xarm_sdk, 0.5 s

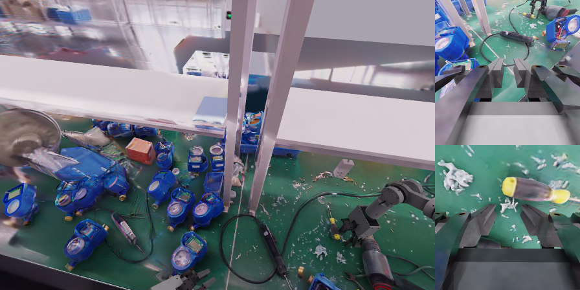R 467 -576 18, 0 0 -100, 100 0 0, 44. L 277 24 175, 47 -60 -64, -79 -62 1, 17. Base. Camera 106 -2 954, 71 -1 -71, 0 -100 1
right.set_servo_cartesian([467.5, -576.2, 17.6, 179.9, 0.0, 89.9])
right.set_gripper_position(501)
left.set_servo_cartesian([277.4, 24.3, 175.3, 179.4, -49.9, -51.3])
left.set_gripper_position(197)
base.move(0.0, 0.0, 0.0)

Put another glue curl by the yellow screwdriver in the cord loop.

right.set_servo_cartesian([467.5, -575.6, 13.6, 179.9, 0.0, 89.9])
right.set_gripper_position(526)
left.set_servo_cartesian([277.2, 24.0, 175.4, 179.2, -49.9, -51.2])
left.set_gripper_position(215)
